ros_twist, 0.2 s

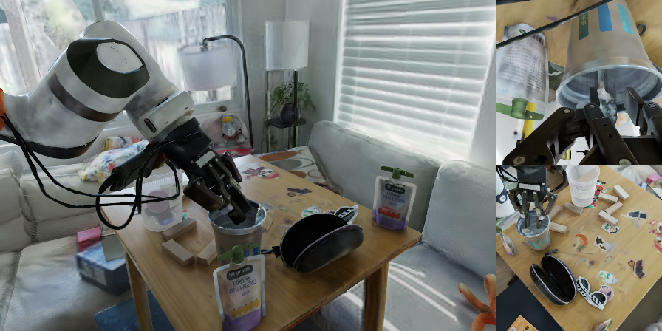R 444 -109 125, 29 -55 -79, 89 46 1, 32. Camera 128 -458 398, 64 66 -38, 71 -70 -3

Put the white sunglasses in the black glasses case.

twist: {linear: {x: 0.046, y: 0.052, z: 0.147}, angular: {x: 0.10, y: 0.13, z: 0.24}}
gripper: {position: 0.032}
